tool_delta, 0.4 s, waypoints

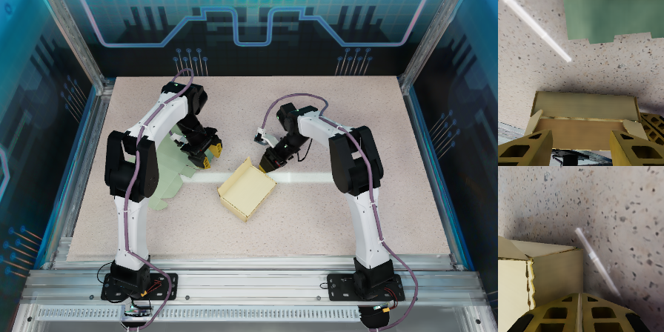R 44 924 521, -61 74 -29, 48 63 61, 0. L -113 850 514, 36 90 -26, 56 1 83, 40. Camera 946, 0 86 50, 100 0 0

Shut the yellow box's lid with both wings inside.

R502479494496502497500 L500500500500501500499
